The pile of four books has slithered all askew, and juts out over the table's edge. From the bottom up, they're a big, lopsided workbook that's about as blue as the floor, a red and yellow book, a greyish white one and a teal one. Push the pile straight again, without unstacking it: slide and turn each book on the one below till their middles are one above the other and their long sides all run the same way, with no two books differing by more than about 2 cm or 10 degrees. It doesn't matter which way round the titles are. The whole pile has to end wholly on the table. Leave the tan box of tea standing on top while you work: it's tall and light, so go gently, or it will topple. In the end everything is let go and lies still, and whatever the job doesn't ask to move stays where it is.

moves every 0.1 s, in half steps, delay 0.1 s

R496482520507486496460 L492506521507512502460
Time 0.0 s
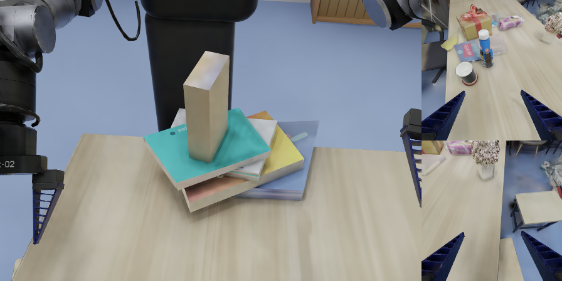C544 R430616317503559419400499495104e429578437 L568582303475558422406503533104e587570414

R492464539513474494460 L481512541514524504460
R479452546511472498460e390464510 L485516552518522502460
R486454550512474495460e400458512 L481518557515522502460
R487468539509482498460 L487514542510516502460
R489470539509482498460 L486514545511514501460
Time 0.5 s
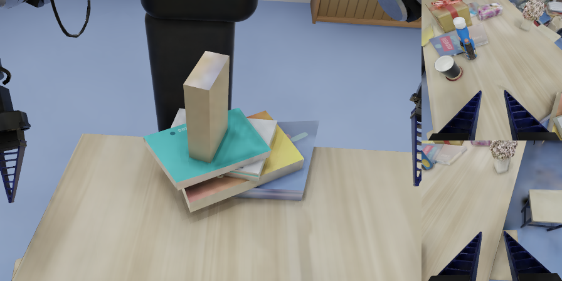C544 R428608327524566429404507474033e409571439 L562586314459565436413495550036e592567416

R496466552512478495475 L479516557513520502473
R491468546509482498493 L483514553510516502491
R498476548509482498500 L483514553511514501500
R503478554510480496500 L477516561513518502500
R502478550509482495500 L477516558511518503500
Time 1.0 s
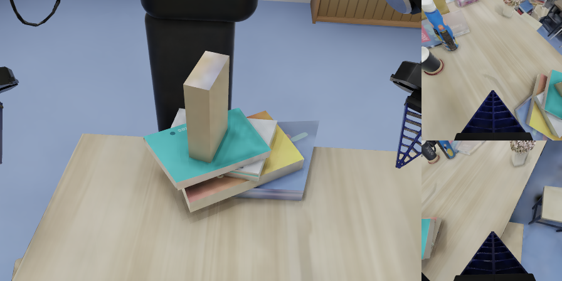C544 R429600340539571442411514457000e398563442 L556589328449570450422487562000e594565420

R506482551509482495500 L477518558513518502500
R510488556510480496500 L477518561513520502500
R512490552509480498500 L477516558511518501500
R517496552510480496500 L477518561513518502500
R523500555512478495500 L473518565514522504500e519480521
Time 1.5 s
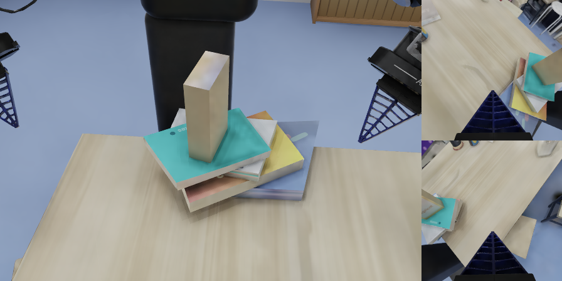C544 R432596354552573457421522443000e393557445 L550593344440573467434478572000e595564425

R517502546510480496500 L479516554513518502500e523476517
R516506539510482496500 L483516547510516502500
R519508536510482496500 L482514543510516502500
R518508532507484496500 L484512539510514502500
R514506525507488496500 L487508530507512502500e521478503
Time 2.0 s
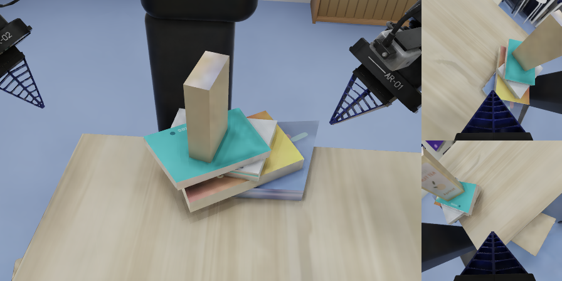C544 R438597366562574474434531432000e390555445 L545597357434574484447469579000e598560427

R513506521507490496500 L492506526508510500500e526474498
R512506516506488497500 L496508522508510500500
R509506513506490497500 L493506517507508502500
R507504510504492499500 L495504512504508502500
R507504510504492499500 L495504512504508502500e516482494
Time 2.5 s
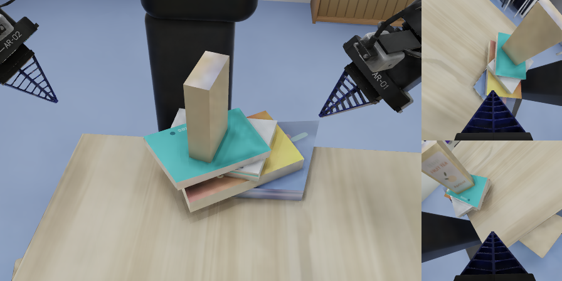C544 R441598370566574484442536427000e389554443 L542598362432573494454464581000e602557426

R509504510503492497500e488488492 L495504512506506500500e517480492
R508504512503492497500e486486494 L496506514504506499500
R504504510504496499500 L497504511503506500500
R503502503 L500502506
hold
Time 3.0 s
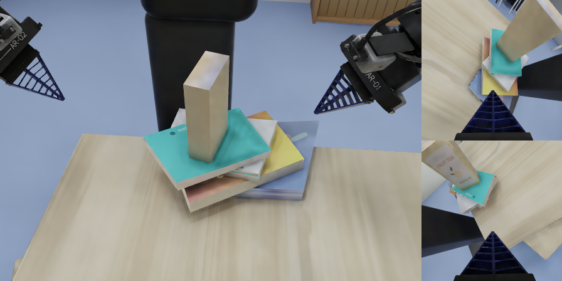C544 R442599373568573489446539425000e388553441 L541599365432573500458461582000e603555425

hold
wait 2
R519520488503498497500 L489516515503490503500
R540538475506494497500 L479532527505480506500
R537530478504496496500 L482528527507482505500
R537528478504496496500 L480528526506486503500
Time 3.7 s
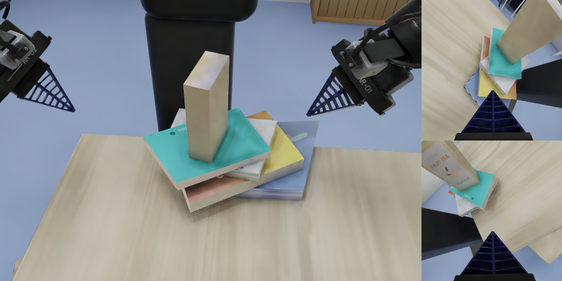C544 R447604370569572493449542425000e389556436 L539603368430572496453458578000e601557432

R542540472506496497500 L476534527504484504500
R551542470504496496500 L471538534505482506500
R535528482 L480526523503488503500
R536526483504498496500 L480524523503488503500
R547536477506498497500 L476532524504482504500
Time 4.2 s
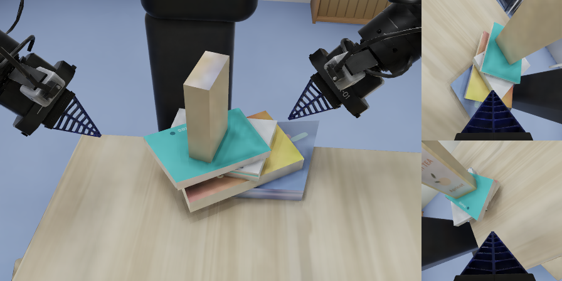C544 R457612364571571498452546425000e394562426 L534611374429570489445454570000e594559444

R555540475504496496500 L473536533505482506500
R556538479506494495500 L470534530505478506500
R558536483509494495500 L467534527508474506500
R537522488506496497500 L478520517505484506500
R529514496504496496500 L484512509505482506500
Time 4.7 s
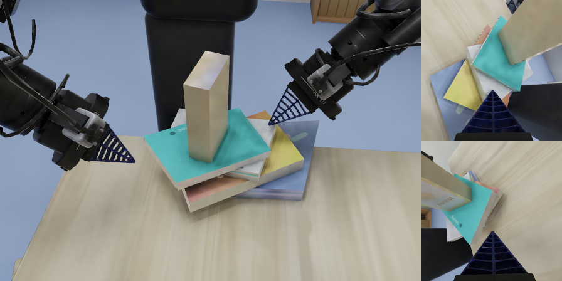C544 R470622359573568505457552426000e403567415 L527620381429567480436448556000e583559457

R535514500506496495500 L483514505507474507500
R534510505509494495500 L484512506508472506500
R524504505509494495500 L490506501508472506500
R518502508506498497500 L488502495504484504500
R518500511 L483502493e506500497
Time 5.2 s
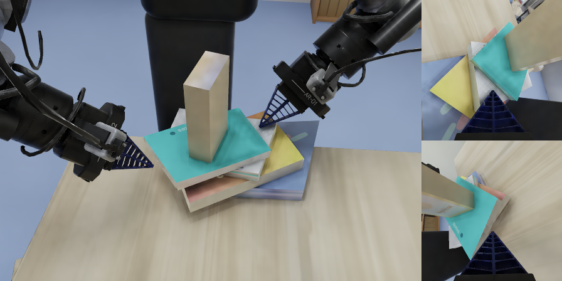C544 R477624360575565512462558428000e407569410 L523622382430565469429442539000e574558464

R514496509 L486498491e516498494
R511496506 L490496495
R509496510499502499500 L496498493500504500500
R509496516499506499500 L498496491499506501500
R509496525500508497500 L503496489499508501500
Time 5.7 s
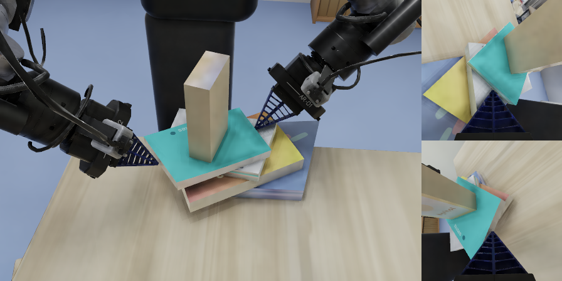C544 R479624361575565510459557429000e408570413 L521623381430565470429442539000e576558462

R508496530502508496500 L506494489499510501500
R510496532502510496500 L506494486499510501500
R510496532500510497500 L505494488499512501500
R511494536500512497500 L504494486497514503500
R511494536500512497500 L504494486497514503500
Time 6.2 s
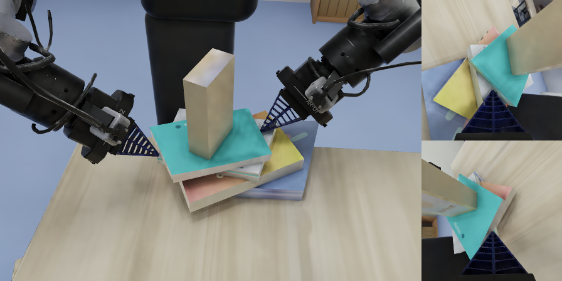C544 R479624367576565502452557433000e406570424 L524623379428565477433442546000e582560456

R512494537502512496500 L504494486499514501500
R514492536502514496500 L502494485500514503500
R515492535500514497500 L501494486500514503500
R515492535500512497500 L499494487500514503500
R517492533500512497500 L498494489500514503500
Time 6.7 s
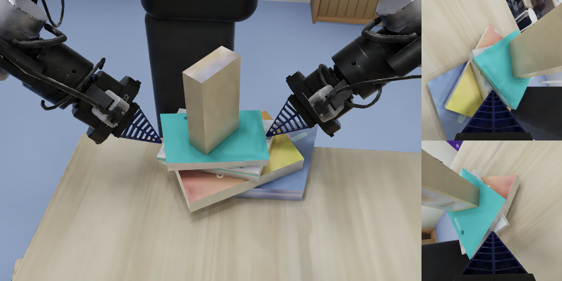C544 R479624375575566493444558441000e406570438 L526622376425565487440442554000e588562446

R517492528500510497500 L496496490499512501500
R515492519499506496500 L496496496500508503500
R515492514499506496500 L493496498500506503500
R514492512500506497500 L493496498500506503500
R513492515500506497500 L493496498500506503500
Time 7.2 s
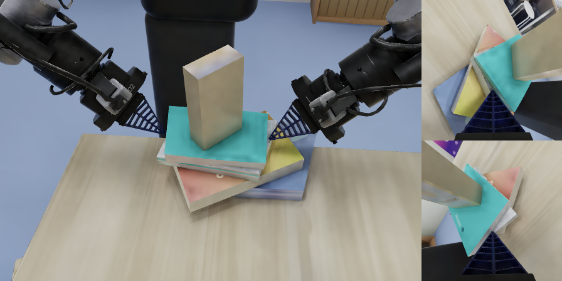C544 R480624380574566487439558445000e408568448 L527622374425565492444442560000e590564440

R514492512 L494496500
R514492509499504496500 L494496500501506501500
R514492509499506496500 L494496500501508501500
R512492511 L493496498500506503500
R511492506 L493496501
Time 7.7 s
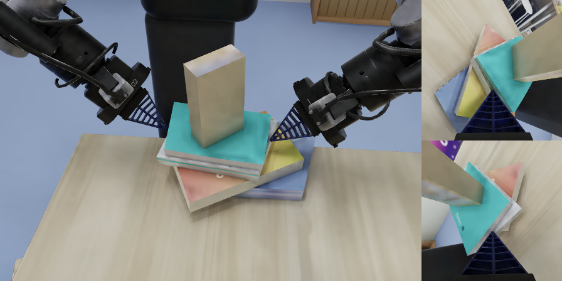C544 R481624383574565483437558448000e409567453 L528622373424565496447442562000e591564437

R510494499 L493498504
R510494499 L493498504
R510494499 L493496504
R510494499 L493496504
R510494499 L493496504
R510494499 L493496504
R510494499 L493496504
R494494497500504500500 L506498503501504499500
R479494497501506504500 L518498500502506496500
R475502496501506507500 L520506495500504494500
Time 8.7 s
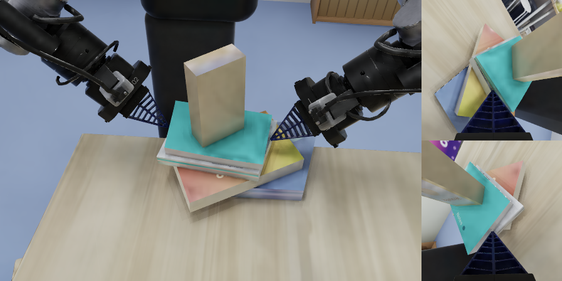C544 R481623384574565482436558449000e410566454 L528622373424565498448442563000e592564435

R479514497501506507500 L517516495499504493500
R492522500501506507500 L509526498500506492500
R499530499501506507500 L500534500500506492500
R513518499503506506500 L491522505499504493500
R519504497503506506500 L484506506500504494500
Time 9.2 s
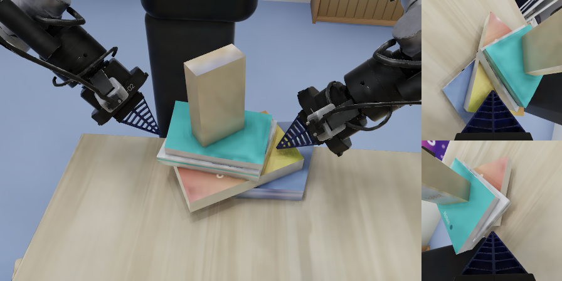C544 R478628383568571479430554454000e411566455 L531627373429571502448446566000e593564432

R520494495 L481496503
R516492497 L484494503
R510496491500496500500 L493496507499496499500
R512494486499492499500 L495496510499492501500
R514494479497492497500 L496496514500490503500
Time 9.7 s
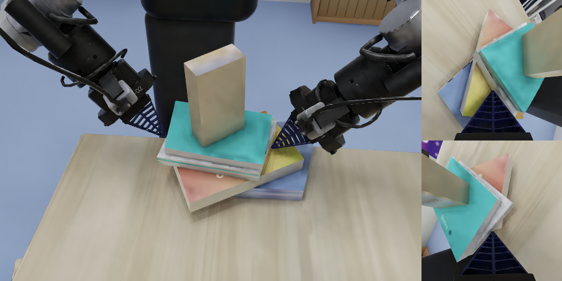C544 R480629382565573480428552454000e413568453 L529627374432573501445448566000e592564433

R515494478499490496500 L499496517500490503500
R517494477500488497500 L500496518501488504500
R518494475500486497500 L499496520503488503500
R520494474499484496500 L499496520501486501500
R521494473497484497500 L498496518500484503500
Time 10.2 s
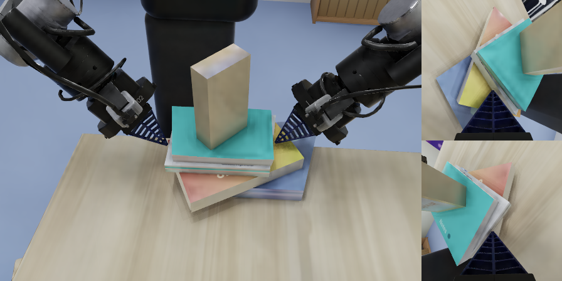C544 R481629377567573488433552447000e412571442 L531627378432573494439448560000e591562442

R524494473500486497500 L498496518500484503500
R525492474500484497500 L498494518500484503500
R527492476499484496500 L496494517500484503500
R528494477499484496500 L496496514500484503500
R529494479500484497500 L496496514500486503500
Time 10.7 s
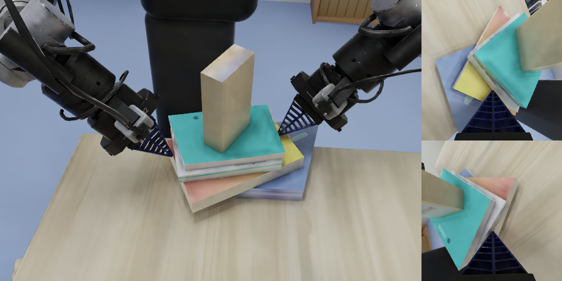C544 R484629370568573497441552438000e412573429 L532627382433573484431448550000e587558453

R528494483502486496500 L495494512500488503500
R523492490500492494500 L493494507499492501500
R520494493500494497500 L493494504499492501500
R520494493500492497500 L493494504500492503500
R522494494499492496500 L493496504500492503500
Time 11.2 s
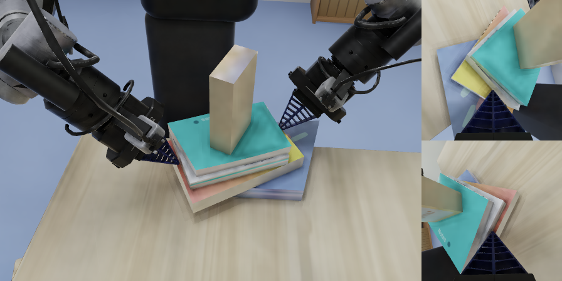C544 R487629365568573502446552433000e414574419 L533627385435573479427448544000e584556460

R517494498502494496500 L494496500
R520494498502494496500 L494496500499494501500
R520494495500492497500 L494494503499494501500
R520494498500494497500 L493494501499494501500
R517494501 L493496498
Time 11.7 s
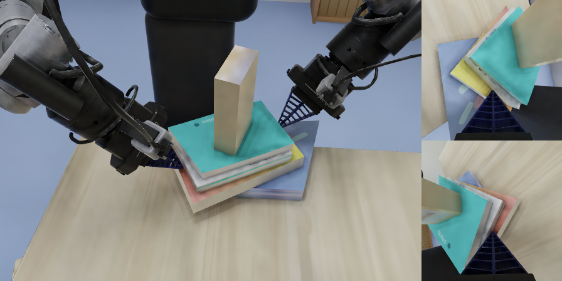C544 R489629363568573506450552431000e415574415 L533627387436573476425448541000e582554463

R512494505 L492496497
R512494505 L493496495
R512494505 L493494495
R512494505 L492494497
R512494505 L493496495
R512494505 L493496495
R512494505 L493496495
R488494511500500500500 L519496497500498500500
R462494518500500503500 L545496497503496497500
R460508512500502506500 L551510497502494493500
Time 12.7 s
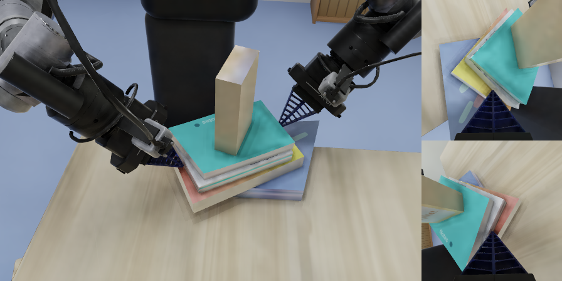C544 R488628364568573506450552430000e415573415 L535626386436573475425447540000e582554463

R470518503500504506500 L537522502503494492500
R489528502500504506500 L517532501503494492500
R497538500498504507500 L506542497502494493500
R511524506500502506500 L488526495502496496500
R518506508500502506500 L485508492503496494500
